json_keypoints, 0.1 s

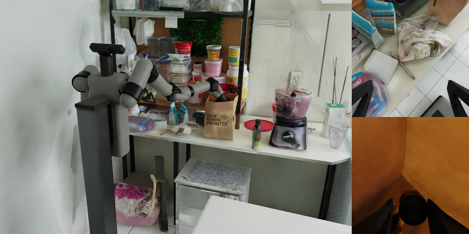R 648 -454 180, 44 -42 -79, -69 -72 -1, 40. L 462 -7 243, 55 -50 -67, -68 -73 0, 89. Base. Camera -1258 -914 838, 86 37 -34, 40 -92 0
{"right": {"points": [595.1, -403.7, 274.9, 669.5, -432.2, 180.2, 627.5, -475.7, 179.6]}, "left": {"points": [396.7, 52.9, 323.1, 425.2, -47.5, 242.6, 499.4, 32.6, 243.0]}, "base": [0.0, 0.0, 0.000]}

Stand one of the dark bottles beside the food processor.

{"right": {"points": [594.1, -406.4, 273.0, 667.6, -437.1, 178.3, 625.2, -480.3, 178.8]}, "left": {"points": [396.8, 53.1, 323.3, 425.1, -47.6, 242.8, 499.7, 32.9, 243.3]}}
